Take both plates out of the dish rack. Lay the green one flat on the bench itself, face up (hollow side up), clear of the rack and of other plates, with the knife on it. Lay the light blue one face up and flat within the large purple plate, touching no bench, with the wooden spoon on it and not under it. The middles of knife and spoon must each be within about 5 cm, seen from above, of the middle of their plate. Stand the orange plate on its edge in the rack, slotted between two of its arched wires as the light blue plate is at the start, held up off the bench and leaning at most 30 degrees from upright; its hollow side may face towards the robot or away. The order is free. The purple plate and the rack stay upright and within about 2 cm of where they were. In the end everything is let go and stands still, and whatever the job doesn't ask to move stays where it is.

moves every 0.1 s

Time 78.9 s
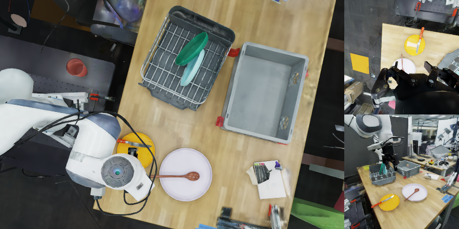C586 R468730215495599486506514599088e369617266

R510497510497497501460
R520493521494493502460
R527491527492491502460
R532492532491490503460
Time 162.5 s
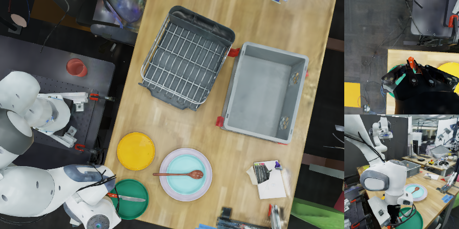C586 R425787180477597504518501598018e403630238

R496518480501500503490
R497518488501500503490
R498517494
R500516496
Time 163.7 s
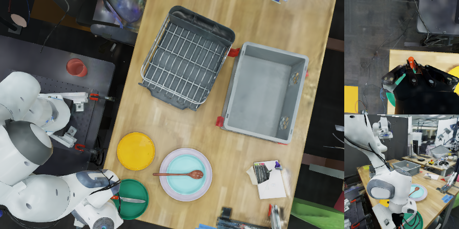C586 R424795176474596505518500598018e410637232

R501504496
R501504497
R501504497
R500503498
hold
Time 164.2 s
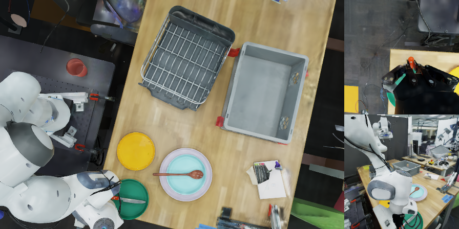C586 R424796176474597504518500598018e410637231

hold
hold
hold
hold
R500498501500500500524
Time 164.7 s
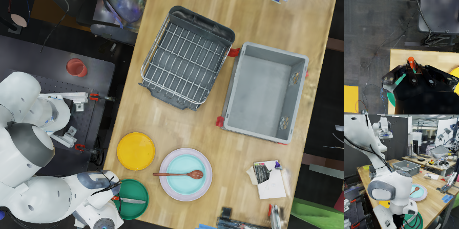C586 R424797175474597504518500598018e410638231

R500497501500500500524
R500497501500500500524
R500498501500500500516
R500498501500500500508
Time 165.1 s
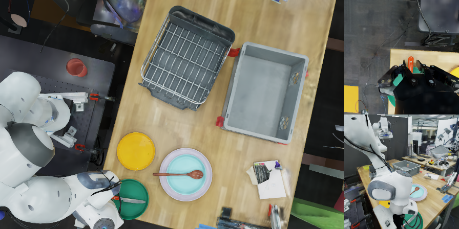C586 R424797175474597504518500598042e410638231

R500498501
R500498501
R500498501
R500498501
R500498501
R500498501
R500498501
R499498501
R499499502
R499499502
R498499502
R498499502
R498486502
R498473502
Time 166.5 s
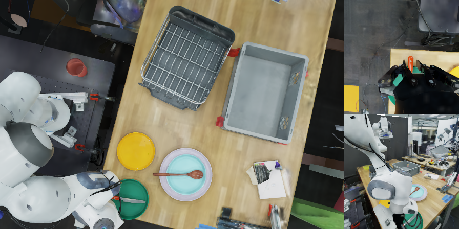C586 R424796175475597504518500598042e410637232

R510468509502497499480
R520467517503493497480
R524473521503491496483
R530482527504490495492
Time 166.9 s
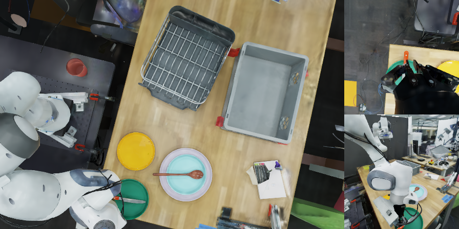C586 R431787179478597505512498599022e405632237

R533490530505489494500
R534496530506489494500
R536500530507489494500
R537502529507489493500
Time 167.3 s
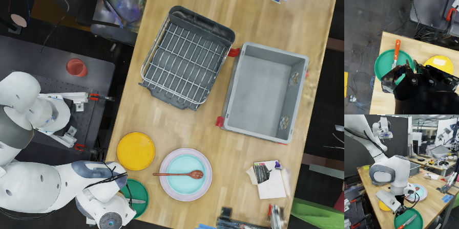C586 R440785186483598507501493600022e404630240

R537502527506489493500
R538504526506489493500
R538506523506489493500
R537507520505490493500
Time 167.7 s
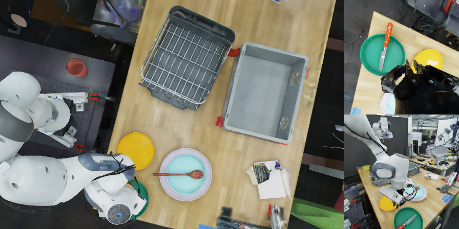C586 R452785197488599512486487598022e405630241

R529508512504493495500
R525512508503494495500
R521516505503495496500
R520519504503496496500
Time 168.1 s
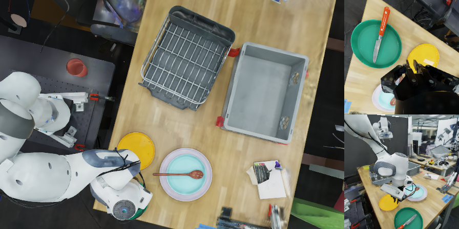C586 R458785202491599514478484596022e406630241

R519520502502497497500
R518519501502498497500
R517517500502498497500
R516516499502498497500
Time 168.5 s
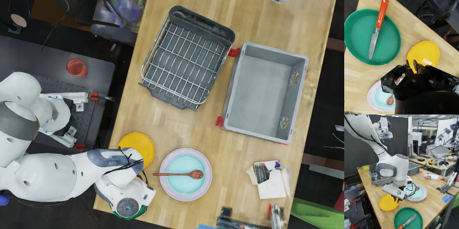C586 R461788205492598515475483595022e408632240

R515515499501498497500
R515515499501499497500
R513515499501499497500
R511514498
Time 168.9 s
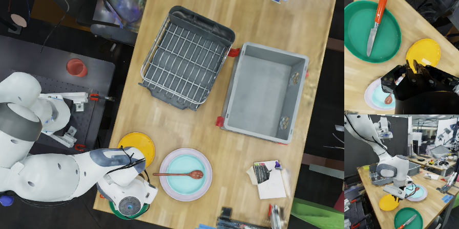C586 R463789206493599516472483594022e410633239

R509512496
R508511496
R508510495
R506510496
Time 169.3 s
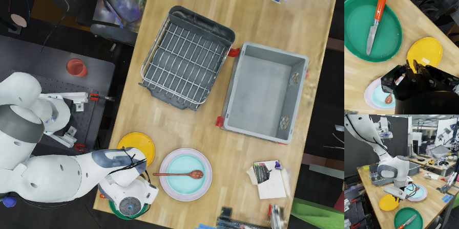C586 R464790205494599516472483594022e410634239

R504508497
R503504499
hold
R501498501
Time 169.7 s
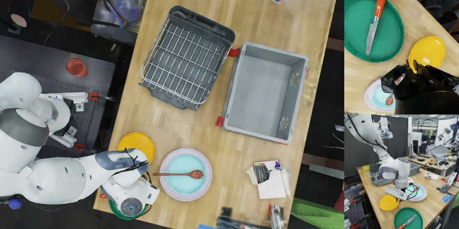C586 R465792204495598517472483594022e412636237

R499497501
R498498501
R498498501
R498498501
R498498501
R498498501
R498498501
R498498501
R498506502
R498512503
R498517503
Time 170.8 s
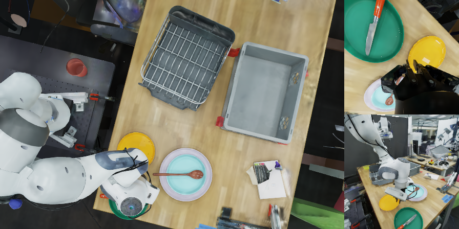C586 R465793205495598517472483594022e412636237

R500516503
R501518502
R501517502
R502517502
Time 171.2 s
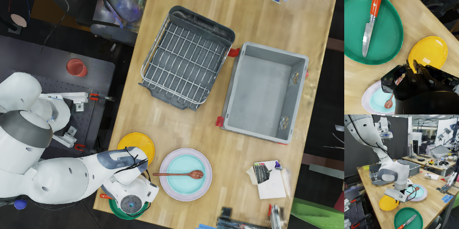C586 R464796206495599516472483595022e414637236

R502517501
R502515501
R502515501
R503515501
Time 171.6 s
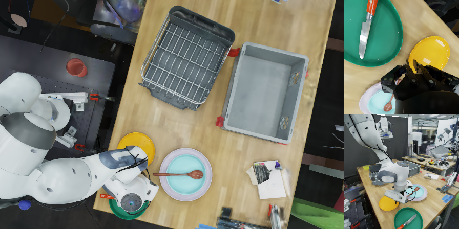C586 R464798206495599516472483595022e415639235

R503513500
R503511500
R504509499
R504508499
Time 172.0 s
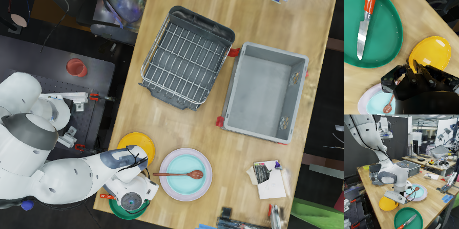C586 R464800207495599516472483595022e416640234

R504507498
R504507498
R504507498
R503506499
R502504499
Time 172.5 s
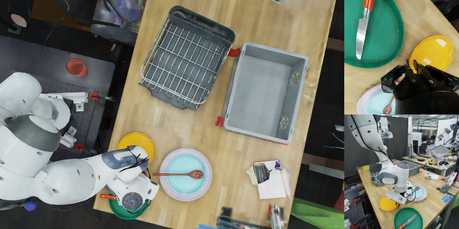C586 R465801206495599516472483595022e417641234

hold
hold
hold
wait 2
R500499500500500500478
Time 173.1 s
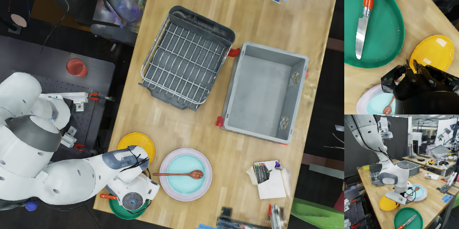C586 R465802206495599516472483594020e417641233

R500499500500500500478
R500499500500500500481
R499499500500500500490
R498500501500500500493
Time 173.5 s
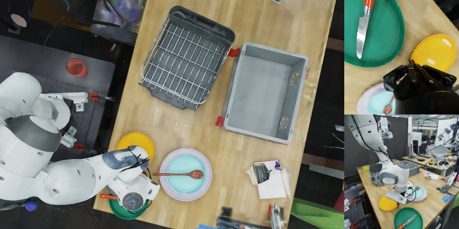C586 R465801206495599516472483595007e416641234

R498500501500500500493
R498500501500500500493
R498500501
R498500501
R498500501
R498500501
R498500501
R498500501
R498500501
R498500501
R498500501
R498500501
R497485503
R497470505
R496456507
R496444509
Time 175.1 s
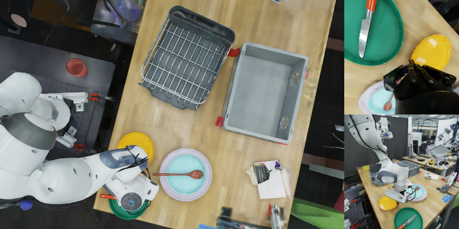C586 R465797206496599516472484594005e414638236

R498434511500498502494
R500428513499497502495
R509425519496492503496
R516425525493489504497
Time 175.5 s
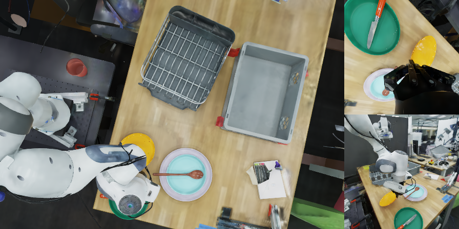C586 R467780209495599515466484593003e405629244

R524429533491486505497
R529433537489485505497
R532439539488485504497
R535442538488486503497
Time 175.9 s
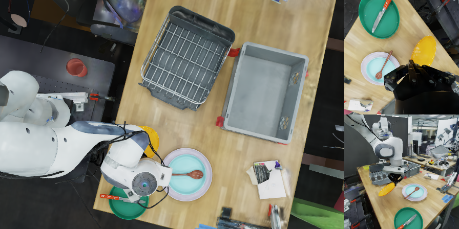C586 R477764221492600505450492586003e399623254

R537445537487486502497
R538447536486487502497
R535453533487489501497
R531458530487490500497
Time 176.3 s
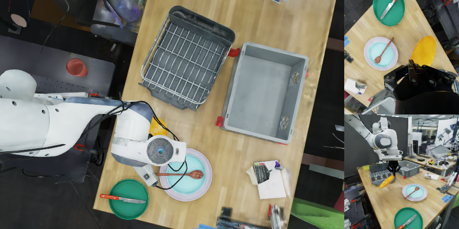C586 R489752234493600493437501577003e396622261

R528462525488492500497
R526464524488493499497
R527465524488493499497
R527465525488494498497
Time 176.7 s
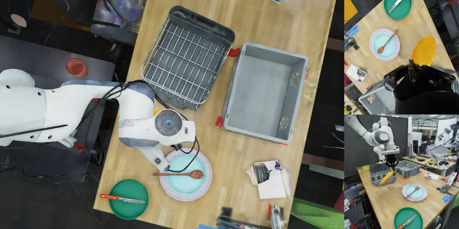C586 R497745244497599484428509569003e396621264

R527465527488494497497
R527466528488494497497
R527467528488494496497
R527468529488495496497
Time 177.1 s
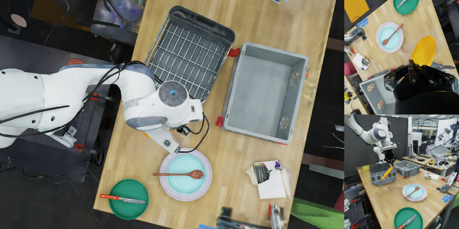C586 R505739254503597476422517561003e396621266

R528469529489495495497
R529470529489495495497
R530472530489496494497
R530474531489496493497
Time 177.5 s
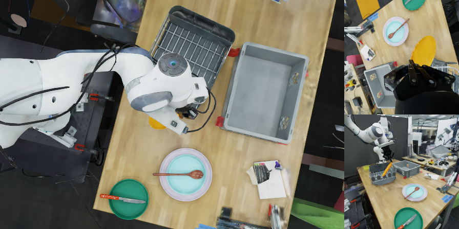C586 R512732265511594469418526552003e397622269

R530476532490496493497
R530478533490496493497
R531478534490496492497
R531479534491497492497
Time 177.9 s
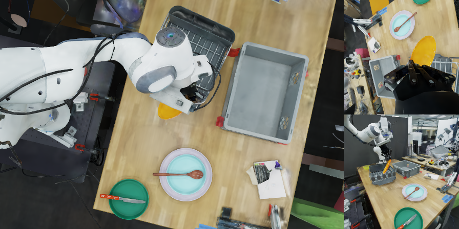C586 R518729276519592465417534543003e399622271

R530480535491497491497
R530481536491497490497
R529482536492497490497
R529484538492497490497
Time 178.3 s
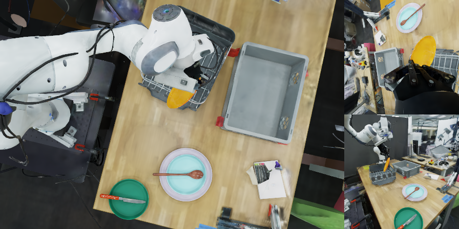C586 R525726290531587462416544533003e402624273

R529485539493498489497
R528487539493498488497
R527492539494498488497
R526496538494498488497
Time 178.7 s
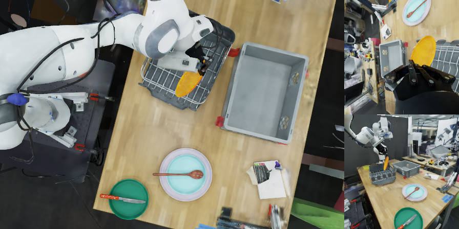C586 R530726303541582461419552525003e407626276

R525498536495498488497
R523497526496499490497
R520501519497500490497
R519502512497500490497
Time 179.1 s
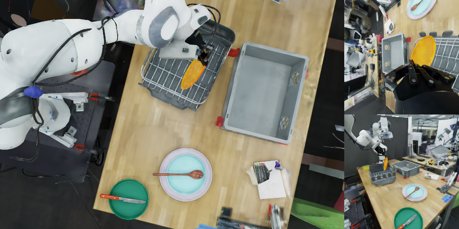C586 R533729312547579460421558520003e411629278

R517504509498500490497
R516503508499500491497
R515501507499501492497
R514499505499501492497
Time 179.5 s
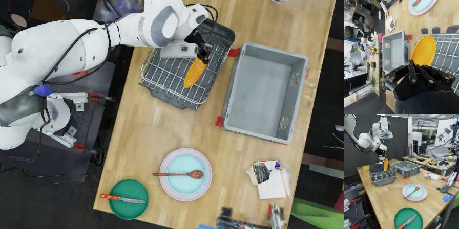C586 R534734314551577461422561517003e414630279

R514497504499501492497
R514496504499501492497
R514497504499501492497
R513496503499501492497
